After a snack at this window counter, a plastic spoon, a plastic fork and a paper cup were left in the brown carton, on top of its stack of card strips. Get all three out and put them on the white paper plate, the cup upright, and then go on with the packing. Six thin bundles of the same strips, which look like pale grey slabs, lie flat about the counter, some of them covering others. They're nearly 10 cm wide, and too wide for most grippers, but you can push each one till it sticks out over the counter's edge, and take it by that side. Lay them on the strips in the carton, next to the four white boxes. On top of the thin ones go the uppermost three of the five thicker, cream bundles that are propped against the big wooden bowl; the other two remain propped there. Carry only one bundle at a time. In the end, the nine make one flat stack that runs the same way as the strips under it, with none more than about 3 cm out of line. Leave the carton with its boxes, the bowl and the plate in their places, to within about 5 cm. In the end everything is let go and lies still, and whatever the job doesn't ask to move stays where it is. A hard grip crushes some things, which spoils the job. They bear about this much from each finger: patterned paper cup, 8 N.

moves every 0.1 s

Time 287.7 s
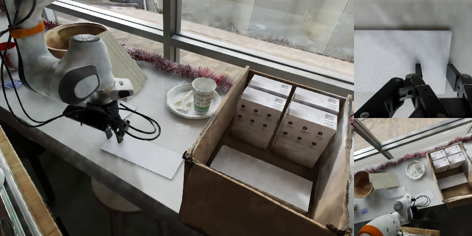C543 R457649389505600499410505543040e426484367

R515500488
R515500489
R513501489
R509501491
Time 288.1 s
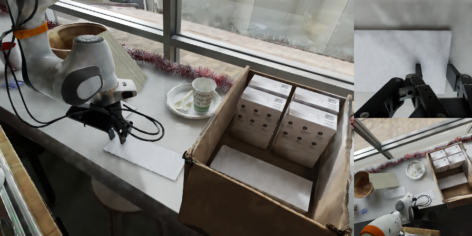C543 R460649388505600499410505543040e427484366

R505501493
R504501493
R504501493
R504500494
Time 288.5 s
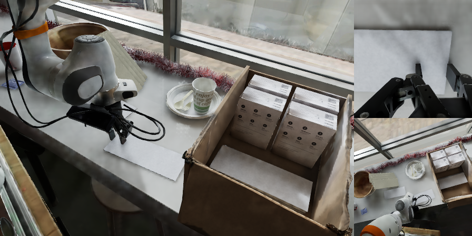C543 R460649388505600498409505542040e427484366

R504500494
R504500494
R504500494
R504500494
R504500494
R504500494
R504500494
R500499497
R496497501
R494487503
R492477504499501500500
R498475503499510500500
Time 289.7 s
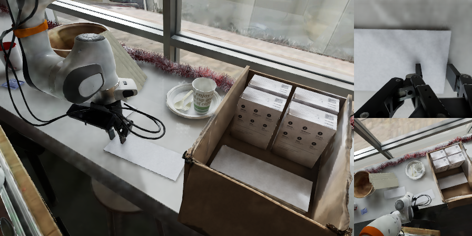C543 R460648388505600497410506542040e427483365

R503476502500518500500
R507480500501524500500
R510484499501527500500
R512487498501529500500
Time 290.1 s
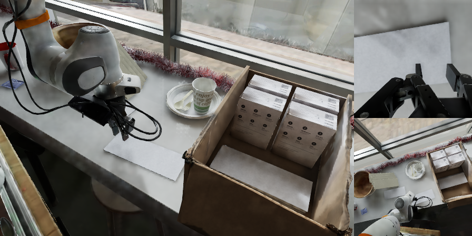C543 R464645388505600496420506560040e425480362

R513488499500529500500
R513489500500529500500
R513489500500529500500
R513489499501530500500
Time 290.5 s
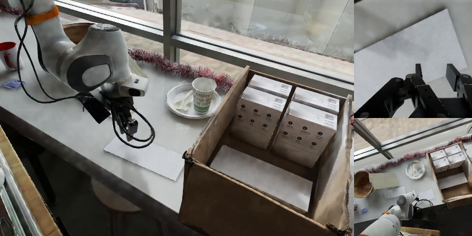C543 R469643388504600495440507580040e425480362

R514489498501530500500
R515490498500530500500
R515490497500530500500
R515490498500530500500
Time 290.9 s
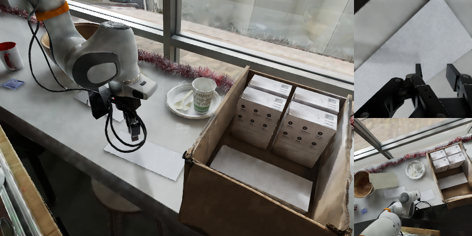C543 R474642386502600494465507593040e425480361

R514491499500529500500
R513492499500529501500
R513492500500529501500
R514493500500530500500
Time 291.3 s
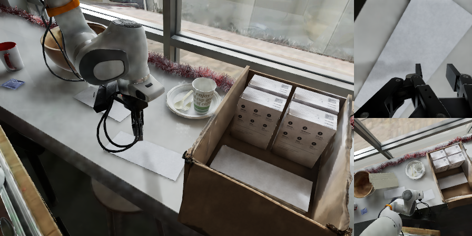C543 R479640385500600494492506599040e425480361

R514494500500530500500
R514495500500529500500
R514497501500529501500
R514498501499529501500
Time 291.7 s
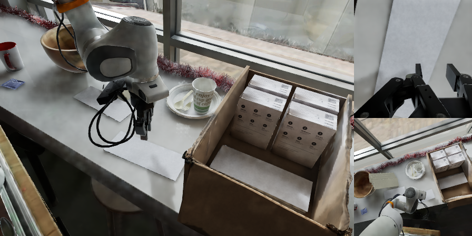C543 R485638384499600494519506598040e425480361

R515500501499530501500
R510507502499522500500
R505512502500515500500
R500515502500509500500
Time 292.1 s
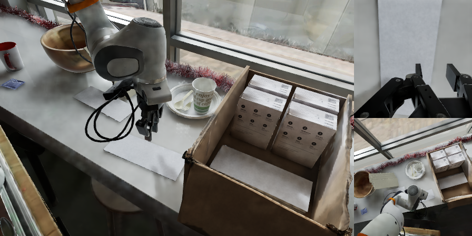C543 R488639384497600494538506592040e427482363

R499515502500507500500
R500513504500505500500
R501512505500505499500
R502512505501504499500
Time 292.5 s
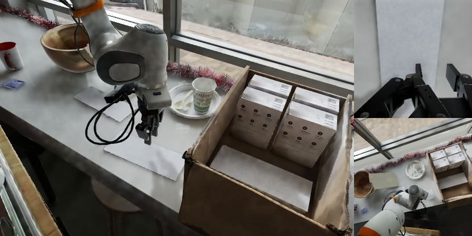C543 R488643383496600493540508591040e429484365

R502511505501504499500
R502508505501504498500
R502505504501503498500
R501503504502503498500
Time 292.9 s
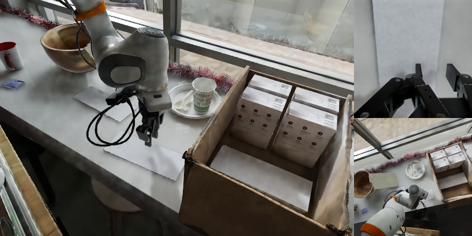C543 R488645384496600492540509591040e430486366

R501502504502503498500
R501501504502503498500
R500501503501503499500
hold
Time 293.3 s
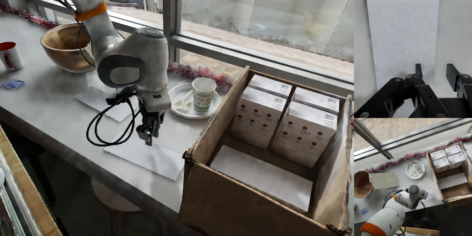C543 R488645385497600494543507590040e430486367

hold
hold
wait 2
R499505499
R499510500
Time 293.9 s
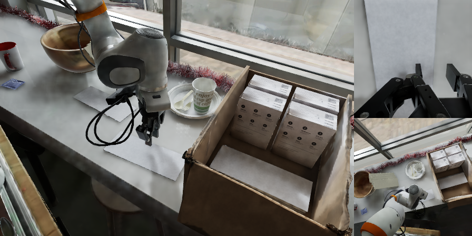C543 R488646385497600494544507590040e430486367

R499513500
R500514500
R502511500
R503508500
